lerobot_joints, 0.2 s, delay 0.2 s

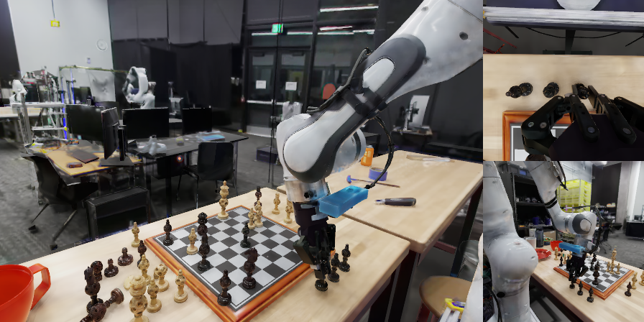R joints -3 -17 2 -158 -1 122 0, 284 -7 48, -34 -3 -94, 0 100 -3, 21. Camera 50 477 420, 70 -67 -25, -68 -73 4
{"j1.pos": -2.6, "j2.pos": -16.9, "j3.pos": 2.3, "j4.pos": -158.4, "j5.pos": -0.6, "j6.pos": 122.4, "j7.pos": -0.1, "grip.pos": 25}

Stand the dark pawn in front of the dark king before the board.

{"j1.pos": -2.0, "j2.pos": -15.8, "j3.pos": 2.1, "j4.pos": -158.5, "j5.pos": 1.3, "j6.pos": 123.5, "j7.pos": -0.8, "grip.pos": 0}
